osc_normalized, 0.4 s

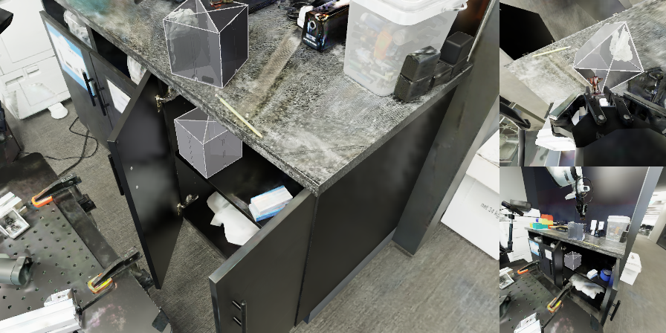R 792 173 602, 32 -7 -95, 25 97 1, 38. Camera 261 -601 1028, 43 53 -73, 78 -62 0

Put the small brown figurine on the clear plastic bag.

[0.008, 0.168, -0.008, -0.006, -0.006, -0.042, 1.00]
